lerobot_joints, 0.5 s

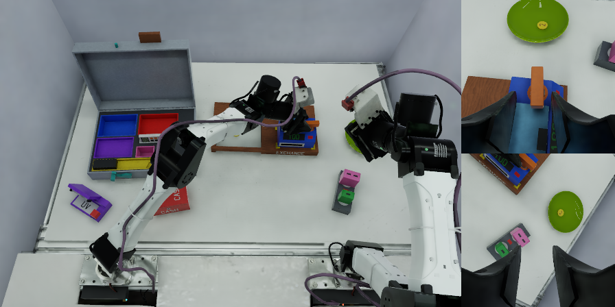R joints -6 58 70 -58 -16 -44, 263 -309 296, 69 20 -69, 57 -75 35, 36. L joints -42 150 124 3 41 15, 431 -224 115, 7 -95 -30, -100 -8 1, 40. Camera -166 6 976, 49 0 -87, 1 -100 0
{"right_j1.pos": -5.6, "right_j2.pos": 57.6, "right_j3.pos": 70.4, "right_j4.pos": -57.8, "right_j5.pos": -15.6, "right_j6.pos": -44.1, "right_grip.pos": 41, "left_j1.pos": -42.0, "left_j2.pos": 150.2, "left_j3.pos": 124.0, "left_j4.pos": 3.0, "left_j5.pos": 41.2, "left_j6.pos": 15.2, "left_grip.pos": 46}

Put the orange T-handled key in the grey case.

{"right_j1.pos": -5.6, "right_j2.pos": 57.6, "right_j3.pos": 70.5, "right_j4.pos": -57.8, "right_j5.pos": -15.6, "right_j6.pos": -44.1, "right_grip.pos": 42, "left_j1.pos": -42.6, "left_j2.pos": 150.7, "left_j3.pos": 124.6, "left_j4.pos": 4.3, "left_j5.pos": 41.2, "left_j6.pos": 14.4, "left_grip.pos": 41}
